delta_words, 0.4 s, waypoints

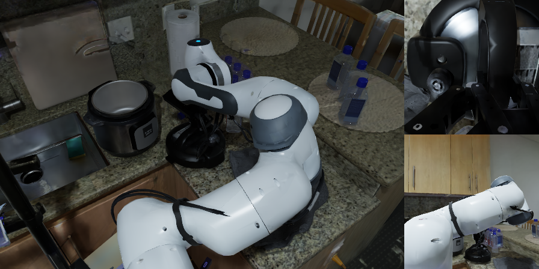R -20 835 872, -2 100 -4, -69 2 73, 30. Camera 1093, 0 70 71, 100 0 0

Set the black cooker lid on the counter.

R down 1 away 6 tipaway 3 tipright 1 close 30
